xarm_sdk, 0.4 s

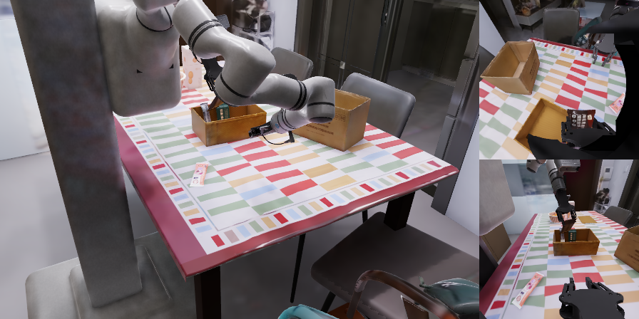R 266 -163 139, 5 82 -57, 100 -6 0, 30. L 284 100 183, 23 -49 -84, -92 -39 -2, 50. Camera -262 -1012 622, 42 76 -49, 88 -48 1
right.set_servo_cartesian([265.8, -163.2, 139.4, 179.6, -55.3, 86.8])
right.set_gripper_position(405)
left.set_servo_cartesian([284.3, 100.3, 183.1, -178.6, -32.7, -67.9])
left.set_gripper_position(679)

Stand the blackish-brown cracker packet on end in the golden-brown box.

right.set_servo_cartesian([265.7, -163.1, 139.4, 179.5, -55.2, 86.9])
left.set_servo_cartesian([274.8, 112.8, 175.9, -179.7, -47.1, -84.9])
left.set_gripper_position(609)
